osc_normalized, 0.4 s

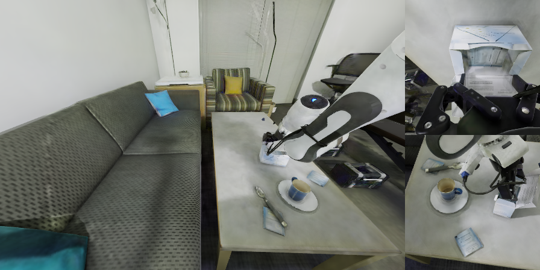R 742 -7 97, 45 -22 -87, 44 90 0, 88. Camera 266 471 521, 83 -13 -54, -17 -99 -2

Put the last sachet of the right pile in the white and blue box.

[-0.296, -0.238, 0.114, 0.005, 0.300, 0.494, -1.00]
